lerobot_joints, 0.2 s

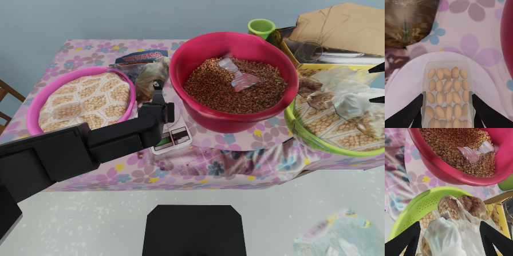R joints -22 74 7 -90 -49 77 30, 483 -392 282, 38 56 -74, 92 -16 35, 70. L joints 38 -28 -74 99 53 66 -38, 584 134 41, 67 1 -74, 0 -100 -1, 50. Torso joints 12. Base. Camera 219 24 529, 51 -1 -86, 0 -100 1
{"right_j1.pos": -22.5, "right_j2.pos": 73.8, "right_j3.pos": 7.4, "right_j4.pos": -90.2, "right_j5.pos": -48.8, "right_j6.pos": 77.3, "right_j7.pos": 30.1, "right_grip.pos": 70, "left_j1.pos": 37.9, "left_j2.pos": -27.8, "left_j3.pos": -74.2, "left_j4.pos": 98.6, "left_j5.pos": 53.0, "left_j6.pos": 65.9, "left_j7.pos": -38.0, "left_grip.pos": 50, "t1.pos": 12.4, "forward.pos": 0.0, "left.pos": 0.0, "turn_left.pos": 0.0}

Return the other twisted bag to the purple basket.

{"right_j1.pos": -22.5, "right_j2.pos": 73.8, "right_j3.pos": 7.4, "right_j4.pos": -90.2, "right_j5.pos": -48.8, "right_j6.pos": 77.3, "right_j7.pos": 30.1, "right_grip.pos": 71, "left_j1.pos": 37.9, "left_j2.pos": -27.8, "left_j3.pos": -74.2, "left_j4.pos": 98.6, "left_j5.pos": 53.0, "left_j6.pos": 65.8, "left_j7.pos": -38.0, "left_grip.pos": 44, "t1.pos": 12.4, "forward.pos": 0.0, "left.pos": 0.0, "turn_left.pos": 0.0}
